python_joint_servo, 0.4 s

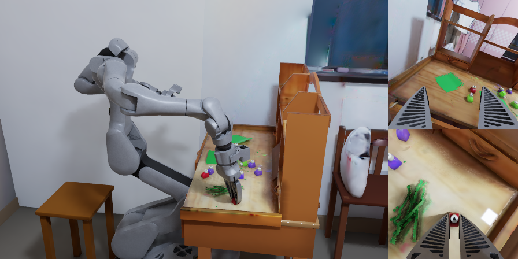R joints -7 -72 -85 -88 43 -59 45, 552 -423 21, 21 15 -97, 60 -80 0, 22. L joints 157 2 -14 -168 -36 26 8, 361 253 148, 93 -2 -37, 11 -94 31, 119. Camera 518 -1770 795, -9 94 -34, 100 10 0
right.servo_j([-0.124, -1.263, -1.482, -1.533, 0.750, -1.036, 0.784])
right.gripper.move(0.022)
left.servo_j([2.745, 0.042, -0.250, -2.930, -0.623, 0.448, 0.147])
left.gripper.move(0.119)

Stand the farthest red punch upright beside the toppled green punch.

right.servo_j([-0.104, -1.268, -1.481, -1.546, 0.739, -1.054, 0.805])
right.gripper.move(0.016)
